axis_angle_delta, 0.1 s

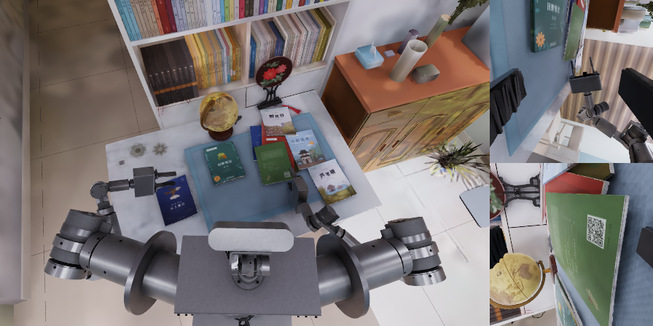R 461 -226 68, 91 19 -36, -35 -7 -93, 95. L 398 334 159, 30 -91 -28, 19 -23 95, 68. Camera -146 24 1358, 47 -1 -88, 1 -100 2

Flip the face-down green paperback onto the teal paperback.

right position: 0.8 0.2 -0.1; rotation: -0.43 -0.70 0.57 0.2; gripper: 9.6
left position: 0.0 0.0 0.0; rotation: 0.81 -0.18 -0.56 0.1
